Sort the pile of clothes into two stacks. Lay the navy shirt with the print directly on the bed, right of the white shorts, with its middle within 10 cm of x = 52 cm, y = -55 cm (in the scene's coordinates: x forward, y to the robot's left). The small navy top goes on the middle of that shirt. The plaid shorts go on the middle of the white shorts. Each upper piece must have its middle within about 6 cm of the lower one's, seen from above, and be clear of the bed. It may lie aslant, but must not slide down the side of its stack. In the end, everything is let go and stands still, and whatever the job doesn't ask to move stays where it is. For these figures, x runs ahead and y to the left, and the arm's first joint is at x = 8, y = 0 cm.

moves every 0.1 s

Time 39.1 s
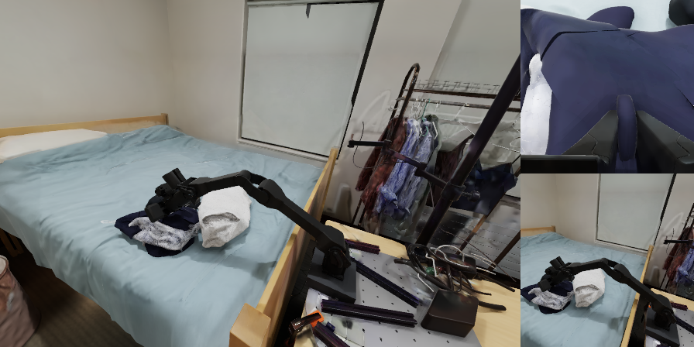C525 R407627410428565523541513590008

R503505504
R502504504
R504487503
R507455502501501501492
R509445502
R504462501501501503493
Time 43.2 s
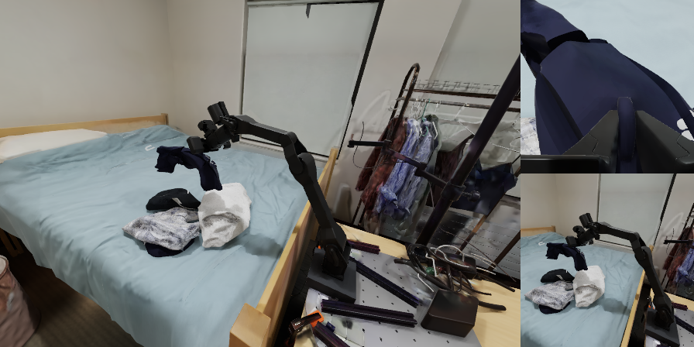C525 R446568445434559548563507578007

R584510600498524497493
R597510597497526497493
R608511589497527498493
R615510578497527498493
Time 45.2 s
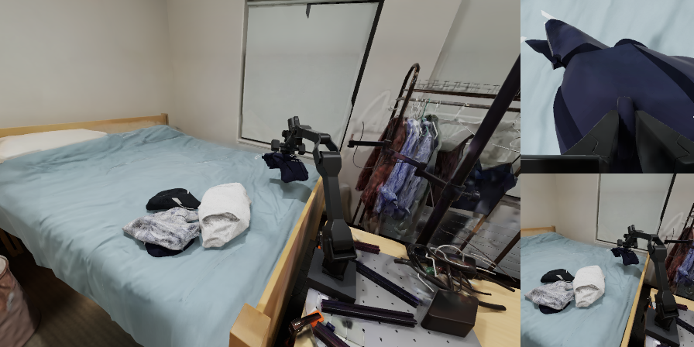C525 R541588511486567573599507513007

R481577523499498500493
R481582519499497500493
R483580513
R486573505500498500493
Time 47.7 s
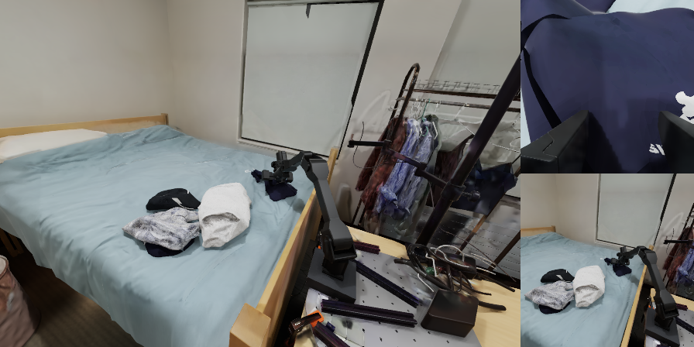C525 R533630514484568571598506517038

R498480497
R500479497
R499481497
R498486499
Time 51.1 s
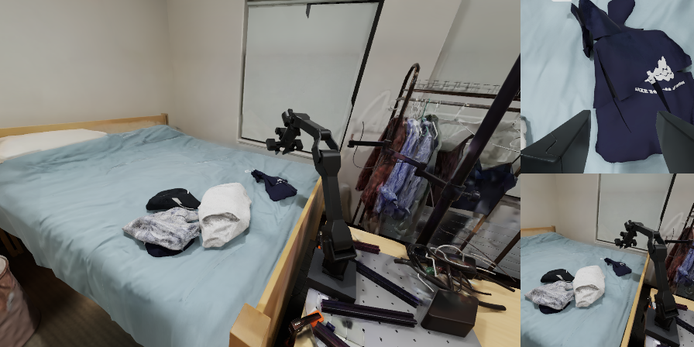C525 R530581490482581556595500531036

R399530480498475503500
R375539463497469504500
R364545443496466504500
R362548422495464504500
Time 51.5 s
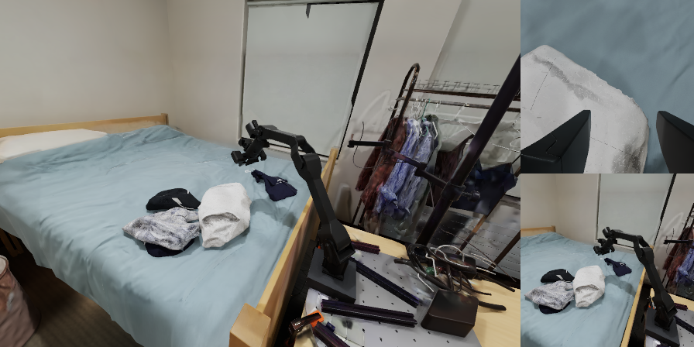C525 R479597472457582538573507568036

R419530447497478502500
R426529437497478502500
R415535415496473503500
R405544389495467502500
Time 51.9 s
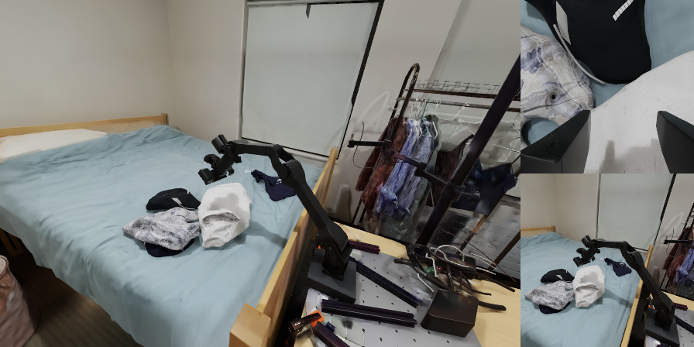C525 R444612440444581514543514589036

R425540390495470502500
R454527420497480502500
R475515451498488501500
R491506480499495500500
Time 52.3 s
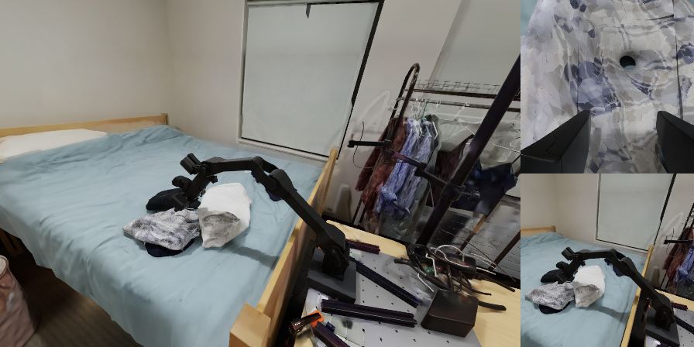C525 R427622410441581496518519597036

R499501498
R500499502
hold
hold
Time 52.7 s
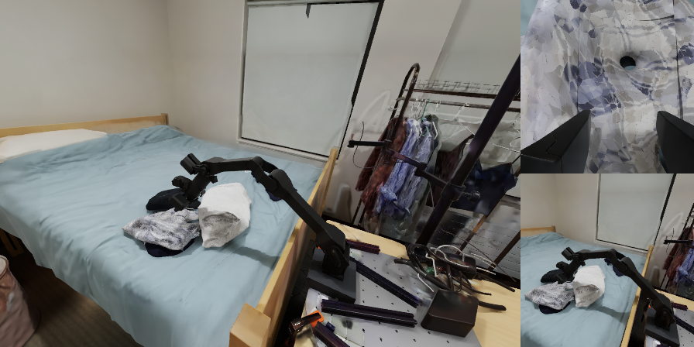C525 R427622410441581496518518597036

hold
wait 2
R496505503500500501500
R487522506501500503500
R479539509502500506500
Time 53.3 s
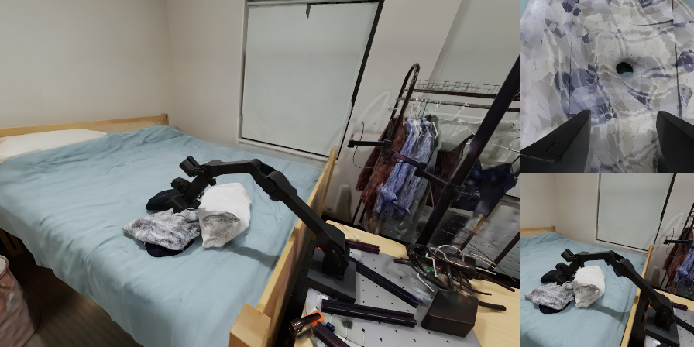C525 R423627412439579497518518597036

R476550510503500507500
R480548508502500506500
R487533506501500504500
R494513502
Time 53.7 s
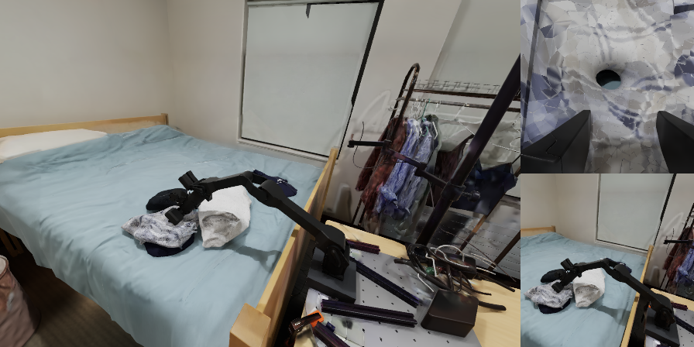C525 R416640415431573499516517597036

R501509500
R503507499
R502507499
R502507500
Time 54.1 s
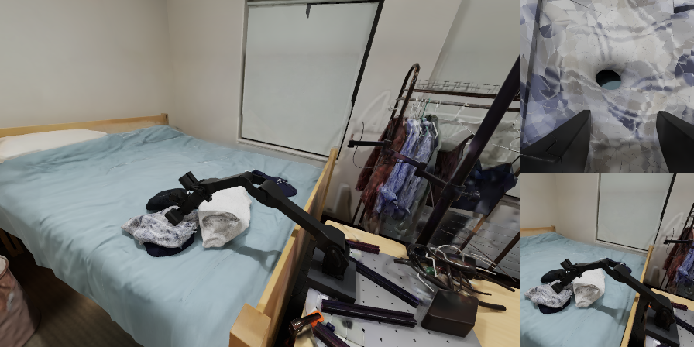C525 R416641415431573499516517597036

R502506500
R502505499
R502506498
R501505499
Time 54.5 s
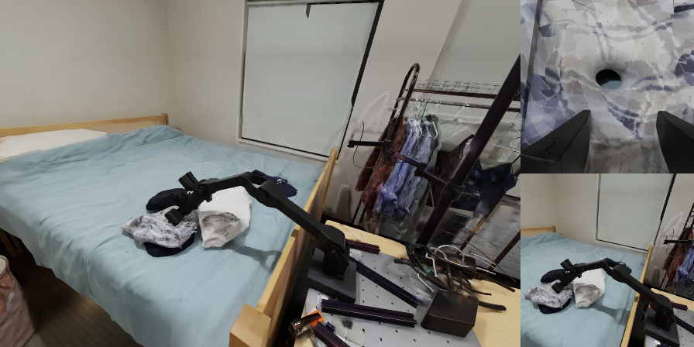C525 R416641415431573499516517597036

R501504500
R501504500
R501504500
R502504499
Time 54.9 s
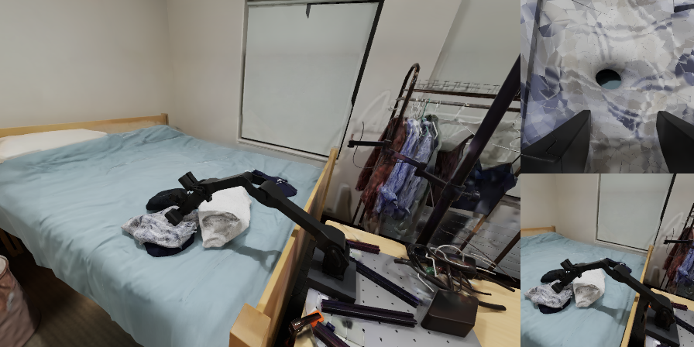C525 R416641415431573499516517597036

R501504500
R501504500
R501503500
R502504500
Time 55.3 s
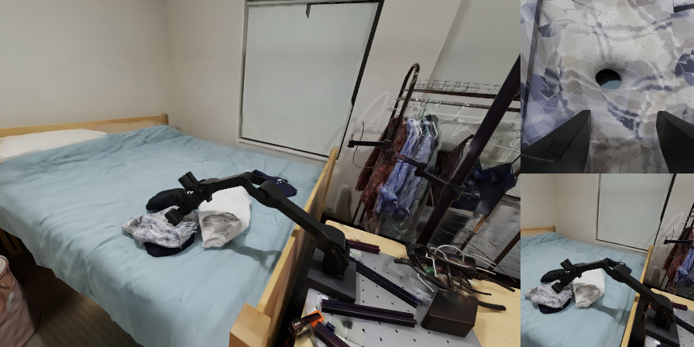C525 R416641415431573499516517597036

R501503500
R502505499
R501504500
R501504500
R501503500500501500464
R502504500500501500464
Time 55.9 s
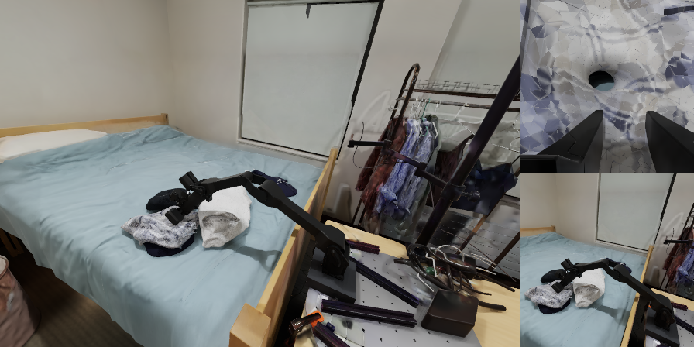C525 R416641416431572500517516597017

R502506497499500499477
R501503497499499499489
R500501499500500500489
R500502498500500500490
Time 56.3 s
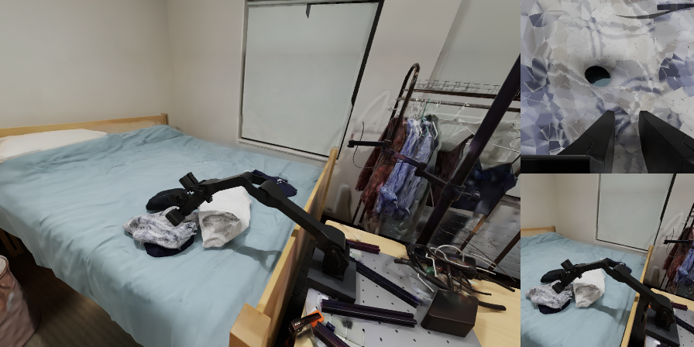C525 R416642416431573500517516597011

hold
hold
hold
hold
R502489498
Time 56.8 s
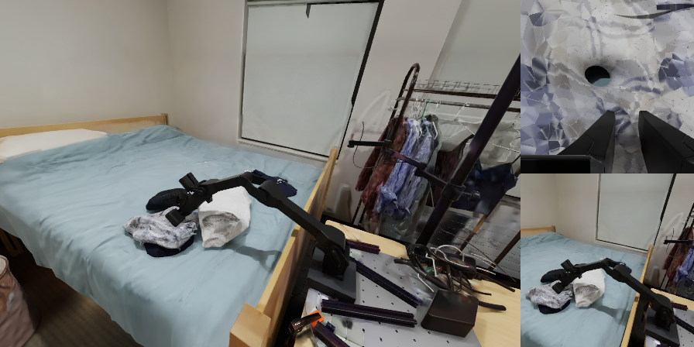C525 R417642416432573500517516597010

R506468497500500499490
R506460497
R504473500500500500491
R499485503500500502492
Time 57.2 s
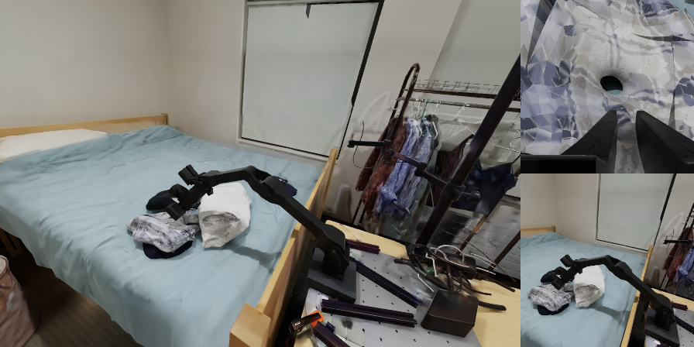C525 R419634414434575499517517597008

R499494502500500501492
R499494502
R498493503
R498494503
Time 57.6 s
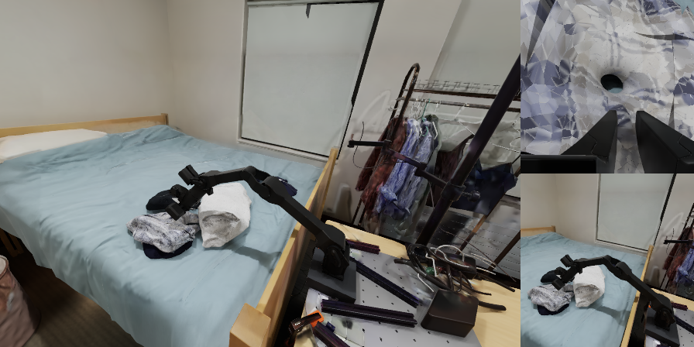C525 R419634414434575498517517597008

R499495502
R500497501
R499498501
hold
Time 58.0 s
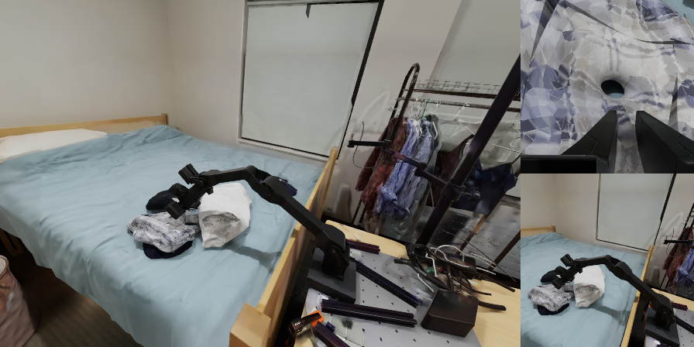C525 R418632414433575498517517597008

hold
R502487500501500501492
R507455501503500502492
R516416499505500504492
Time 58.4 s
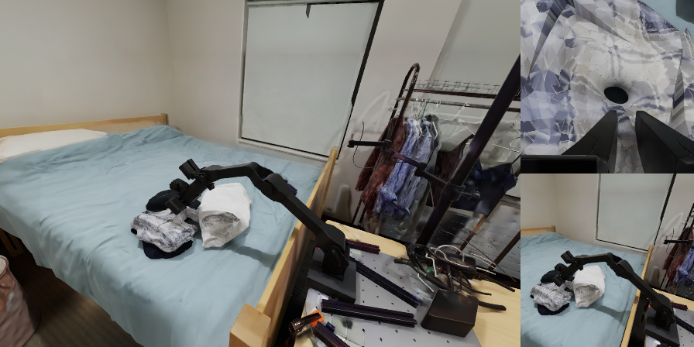C525 R420622414433574500517515597008

R527390496506500506492
R535388493506501507492
R537408490505501505493
R527442491503500503493
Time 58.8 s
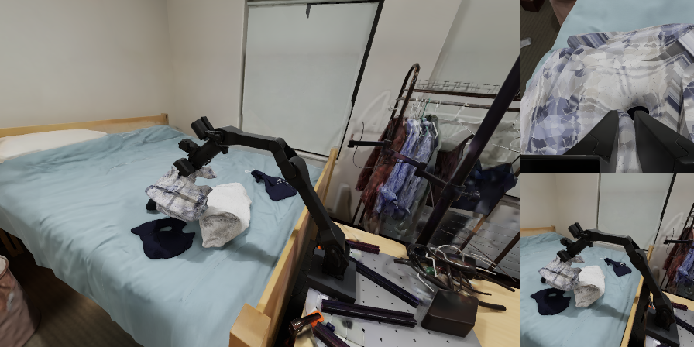C525 R432580412427568506517509598007

R512477496
R502496499
hold
R500502499
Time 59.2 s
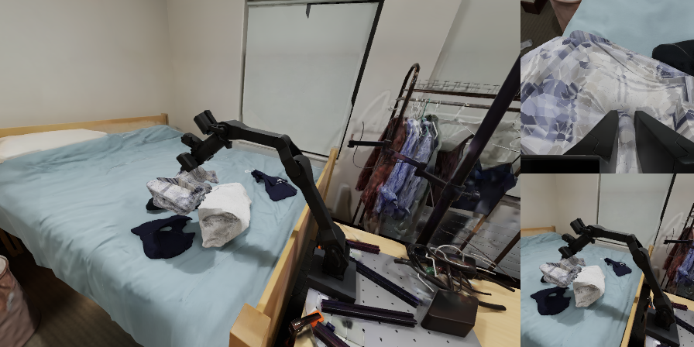C525 R434577412426567507517508598007

hold
hold
hold
hold
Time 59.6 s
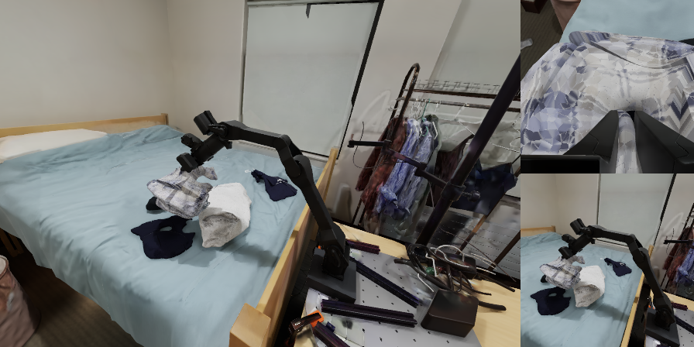C525 R434578412427568507517509598007

R506501509500502499493
R524504530500507499493
R547508551499513498493
R565514563498517496493
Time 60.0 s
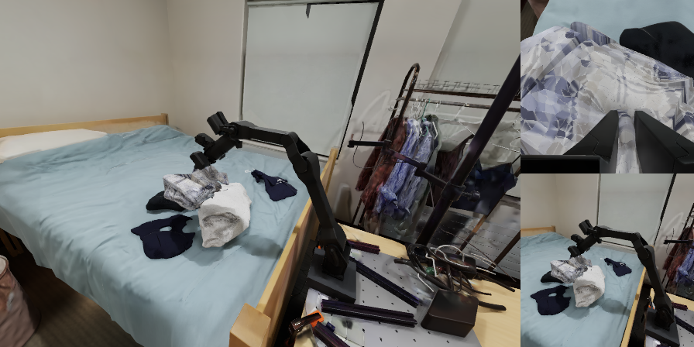C525 R443579422428569513525509596007

R572514559498518496493
R566515546498516497493
R544510526499510499493
R518505509499504499493
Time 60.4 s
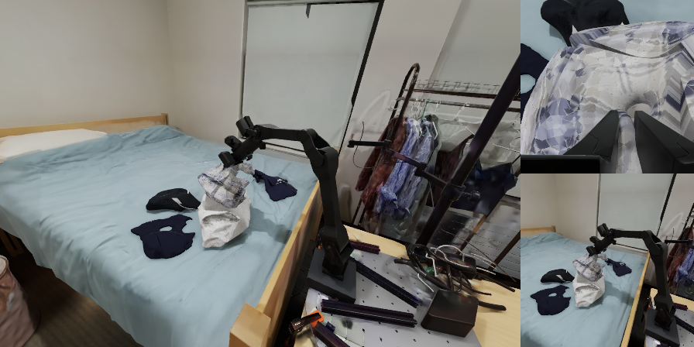C525 R469584443436572526546509588007

R503501500
R499500498
hold
hold
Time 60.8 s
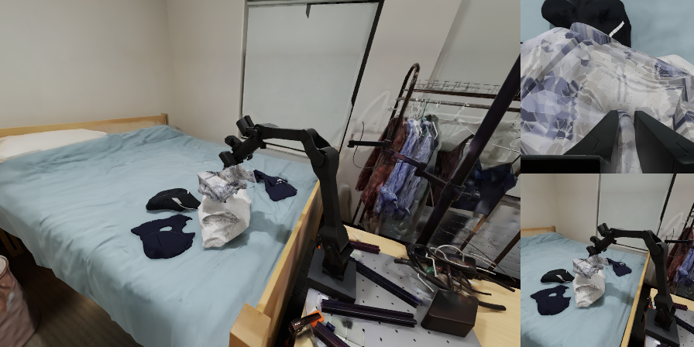C525 R469583442436572526546510588007

hold
hold
hold
hold
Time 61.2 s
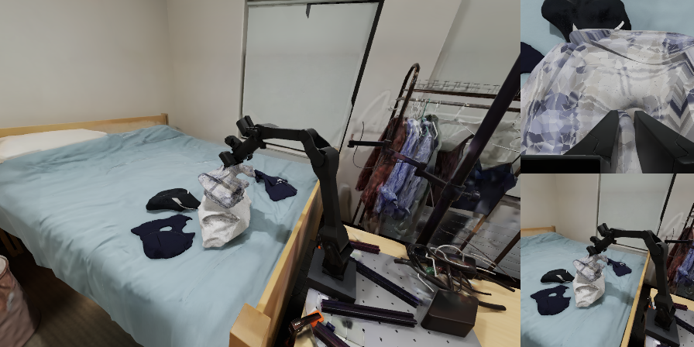C525 R469583442436572526546510588007

R498507501
R496525503
R495547502
R496562499500499500493
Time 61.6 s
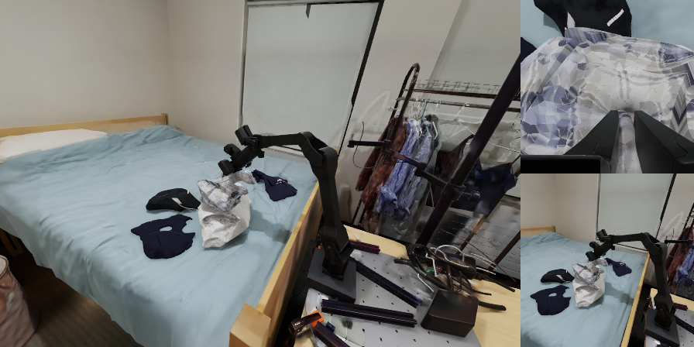C525 R468596442436572526546510588007

R500564496
R503555493
R503536494
R502515498
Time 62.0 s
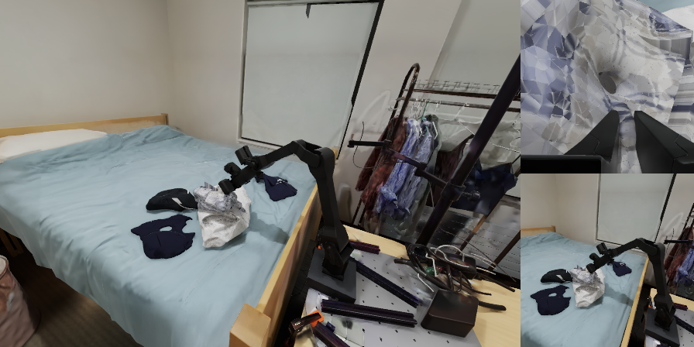C525 R469613440434571526545509589007

R501504499
R501503499
R501503499
R501503500
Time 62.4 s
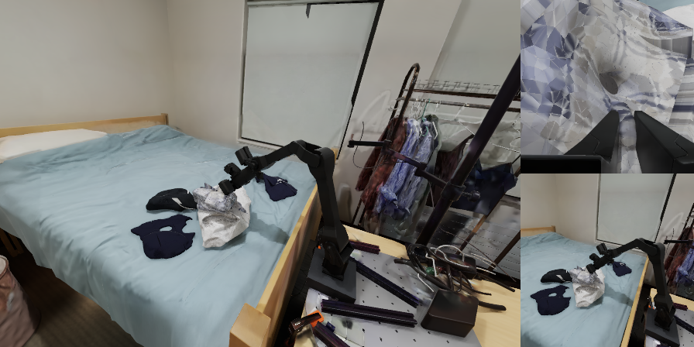C525 R469613440434571525545510589007

R501503500
R500502499
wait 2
R502495500500500500530
R503490498500499500530
R503485497500499500525
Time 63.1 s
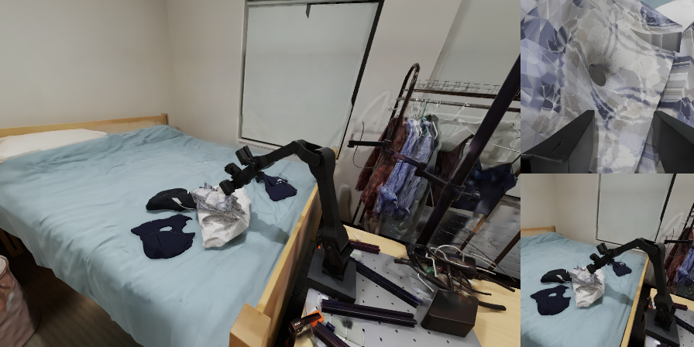C525 R470613439436572525545510589035

R501485499
R500484499
R501483498
R502481497
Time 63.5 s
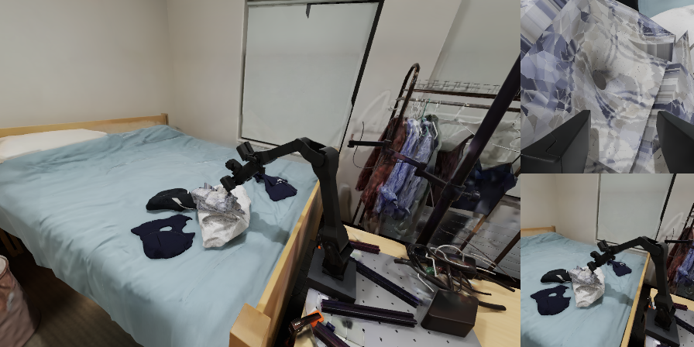C525 R471608439436573525545510589036

R502481498
R502482498
R501482498
R500487499
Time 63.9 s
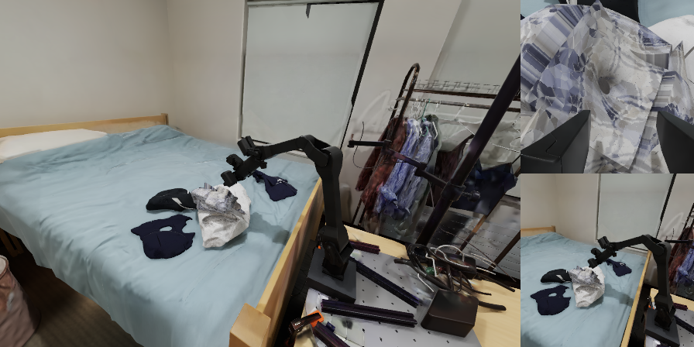C525 R472602438436573525545510589036

R500493500
R499497499
R499496500
R499497499
R499496500
R499497501
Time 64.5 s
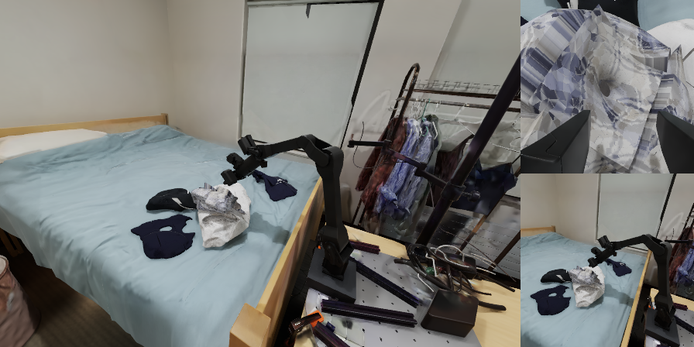C525 R472601438435572525545510589036

hold
hold
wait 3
R497499498
R488496492500499499500
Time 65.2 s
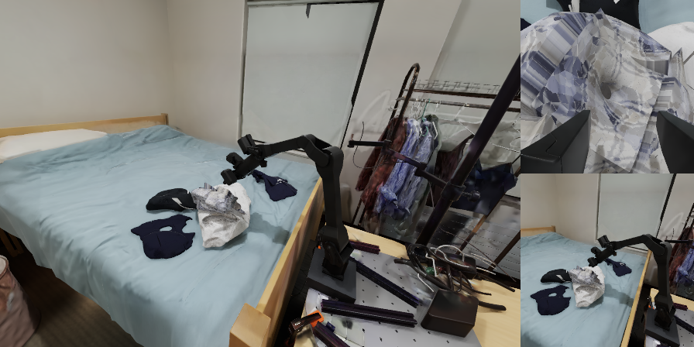C525 R470600437435572525544510589036

R476492484500497497500
R465489475500496495500
R459486466500495494500
R457484458500494494500
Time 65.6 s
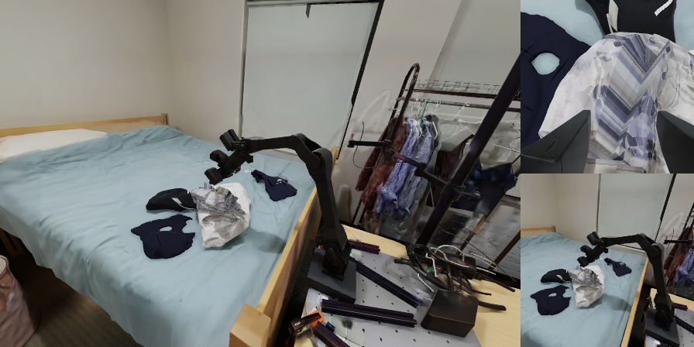C525 R456596426439576521539506592036

R458484452500493494500
R462485448501493493500
R467486446502494493500
R473487448502494495500
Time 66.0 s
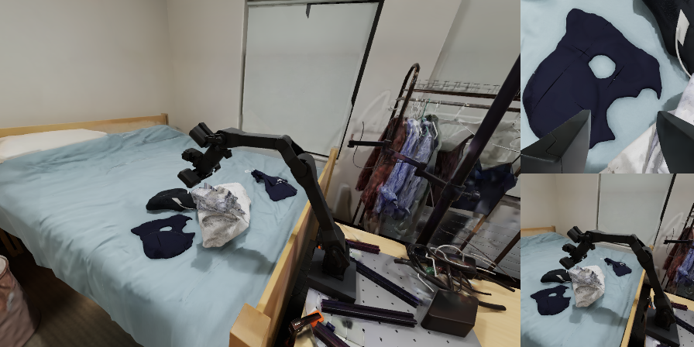C525 R441590405444581516530502595036

R481489455502495496500
R487491465502496497500
R493496479501498498500
R498499493
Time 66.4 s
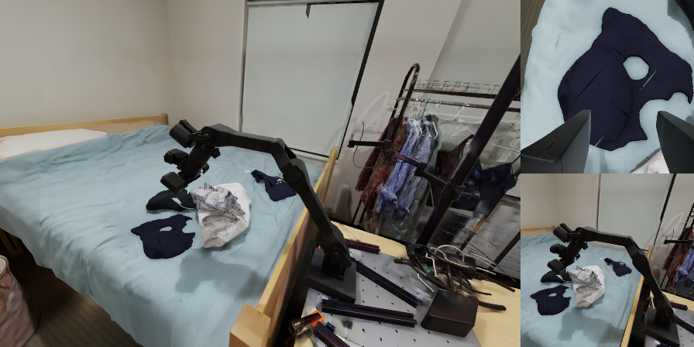C525 R436587393446583515525499597036

hold
hold
hold
hold
R495509502
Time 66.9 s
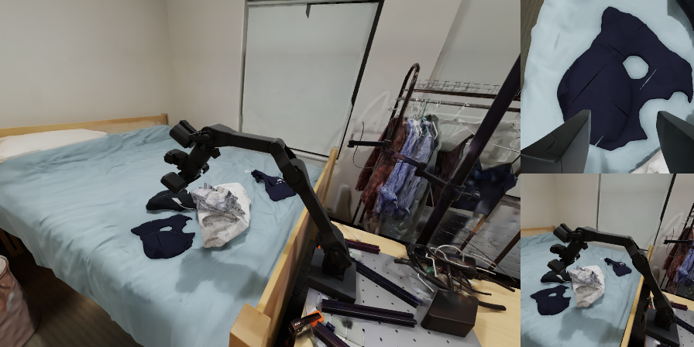C525 R436588393446583515525499597036

R481534504499501498500
R467564509499502498500
R462587510498502497500
R466595509498502497500
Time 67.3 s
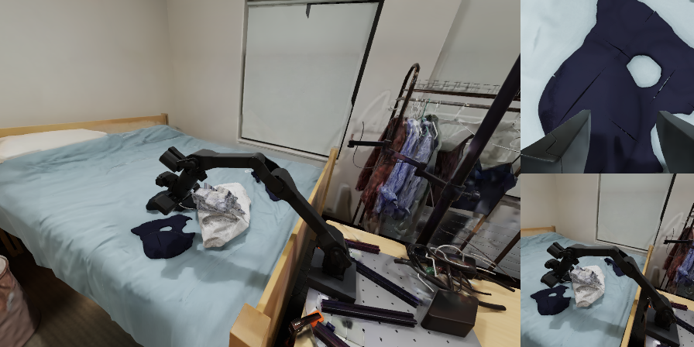C525 R425615396450585515528500596036

R476584507498501498500
R486555505
R495522501
R499503500
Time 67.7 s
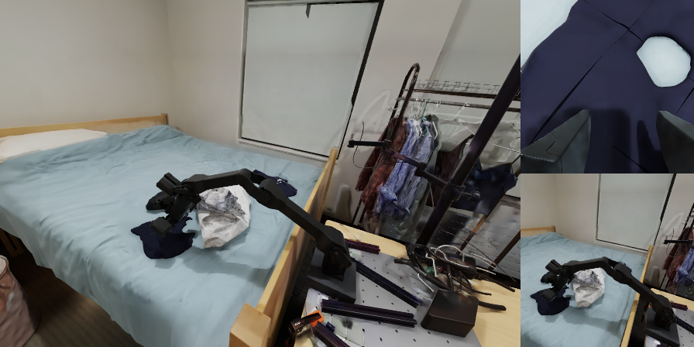C525 R421635397451586514528500596036

R499498499
hold
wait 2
R495513501499502501500
R486537503498505504500
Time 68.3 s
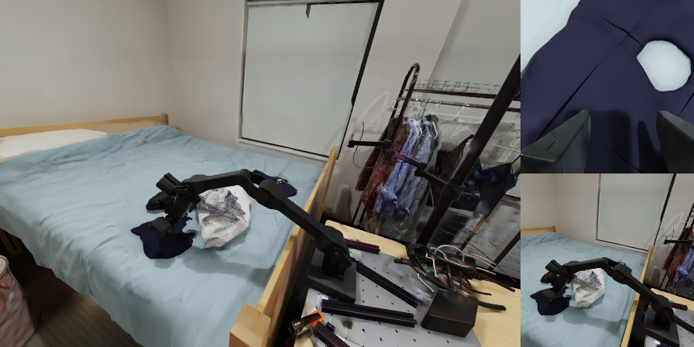C525 R419637398450585515530501595036

R485545503498506505500
R493528502498504502500
R499508501
R502507499
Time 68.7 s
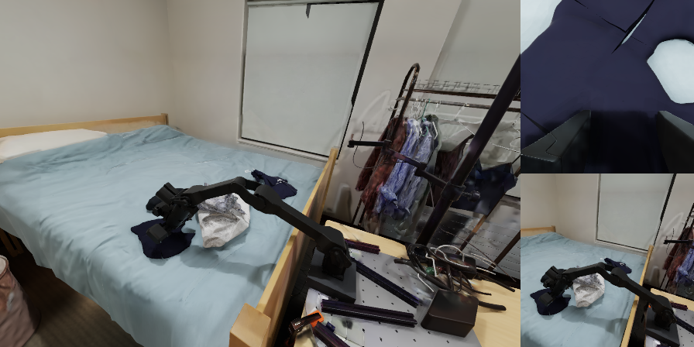C525 R416644398446583515534505594036

R502507499
R502506500
R502506499
R502506500
R502506500
R501504500
R502505500
R502505499
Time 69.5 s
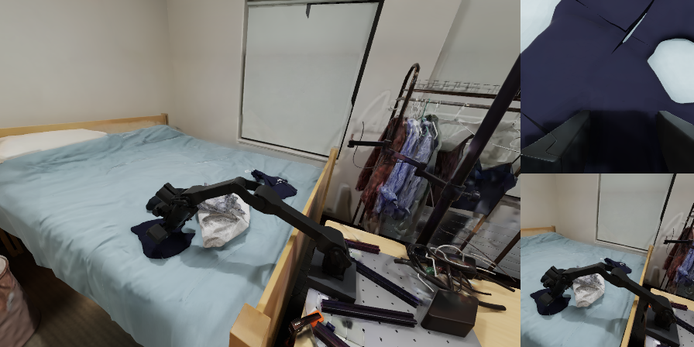C525 R416645398446583515534505594036

R503506500
R502504500
R502505499
R502505499
R502506500
R502505500
R502505500
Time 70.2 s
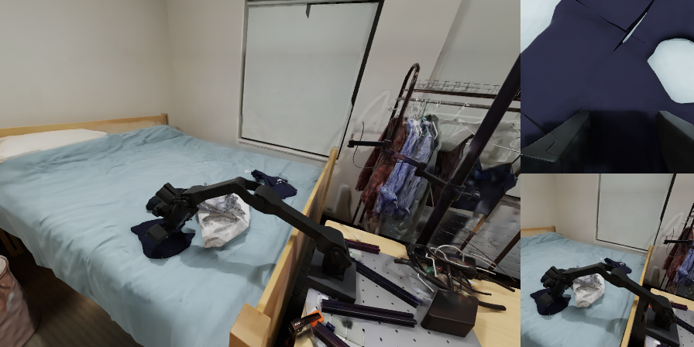C525 R416645398446583515534505594036

R502505499500499499464
R502505500500500499464
R503507499500500499477
R501499495499499500493
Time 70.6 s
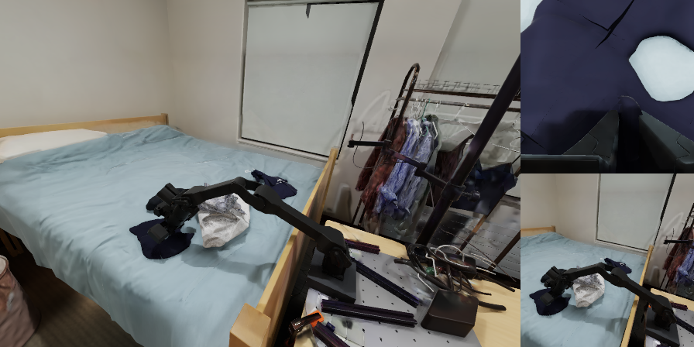C525 R416645400447583517536503593007

R502502496499499499493
R500502497499499499493
R500502497
R501503496
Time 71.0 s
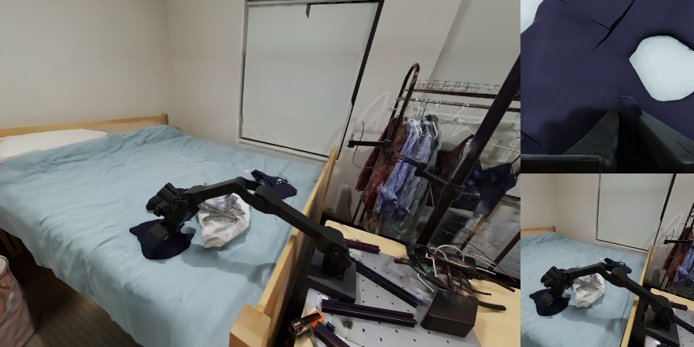C525 R416645400447583516535504594007

R501503497
R501502497
R500502498
R500502498
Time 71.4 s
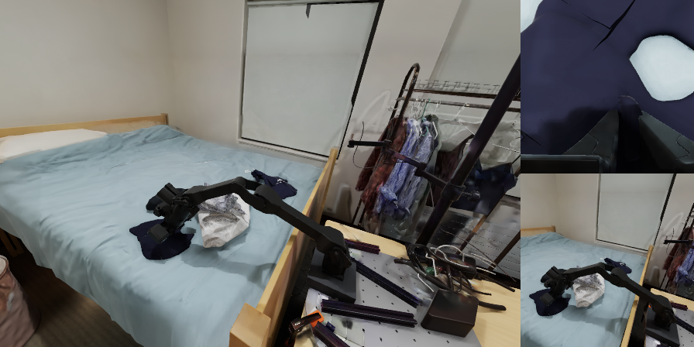C525 R417645400447583516535504594007

hold
hold
hold
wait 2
R499489502501500501493
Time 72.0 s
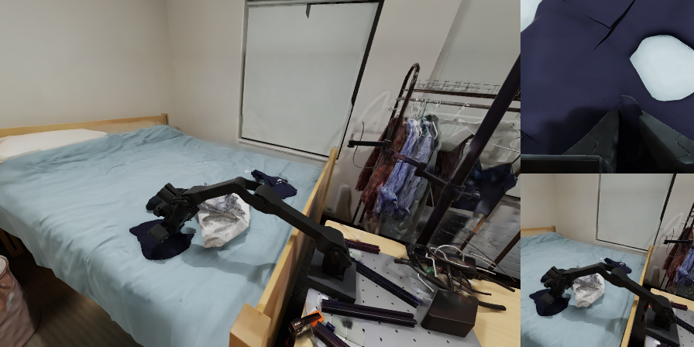C525 R417645400447583516535504594007

R498457505503500505493
R498417508505499510493
R502378513507499515493
R512357514508499518493
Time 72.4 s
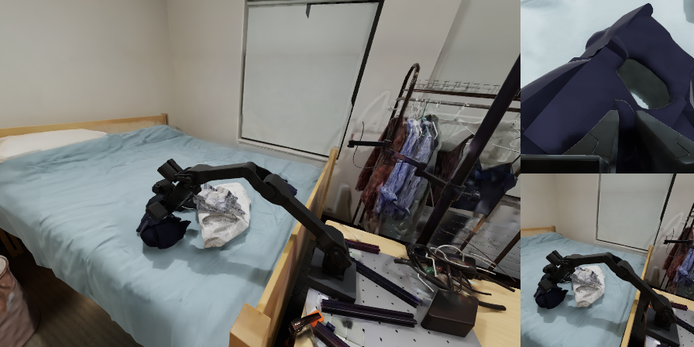C525 R417613401438576519532503595007

R525358511509500518493
R533372506509500516493
R534399502507500513493
R525436501505501508493
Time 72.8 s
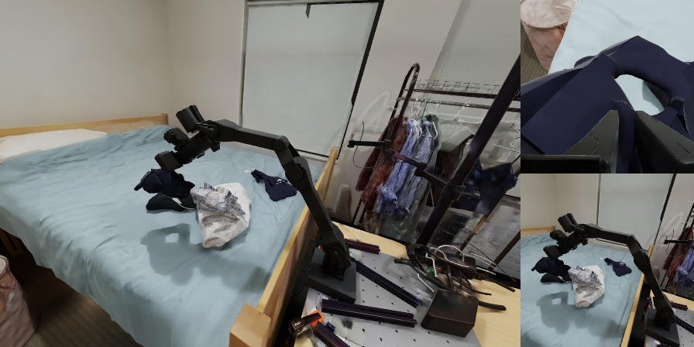C525 R427568403424560525531500595007

R511471502502501504493
R503490503
R501494503
R501492503
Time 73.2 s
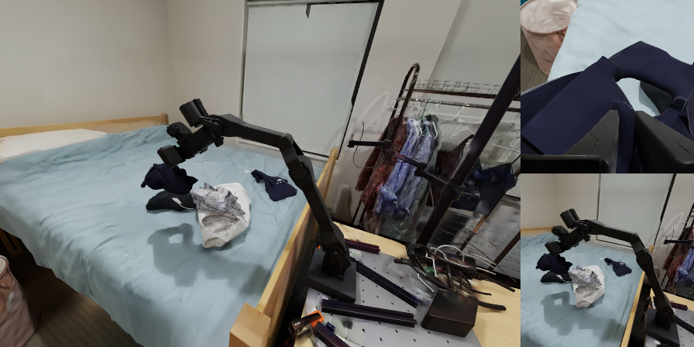C525 R428565403424560525531499595007

R502493503
R502493503
R501495502
R500497501
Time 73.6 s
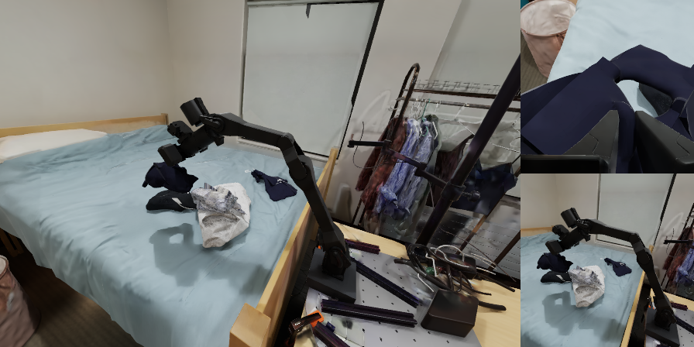C525 R428564403423559526531499595007

R501498501
R500498500
hold
hold
